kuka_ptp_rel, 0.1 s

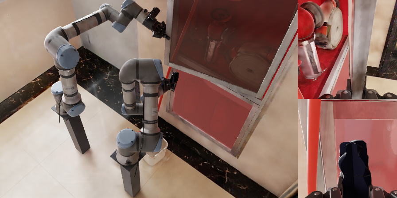R joints -51 -130 -139 68 52 12, 586 -195 743, 96 0 -28, 0 -100 0, 36. L joints -99 -97 -84 -54 35 49, 550 -154 1139, 20 -86 -47, -97 -23 -1, 15. Camera -538 -906 2253, 47 39 -79, 64 -77 0

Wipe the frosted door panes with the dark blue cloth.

R: PTP_REL {A1 0.03, A2 -0.07, A3 0.04, A4 0.07, A5 -0.04, A6 0.02}
R: GRIP(0.0)
L: GRIP(0.3)
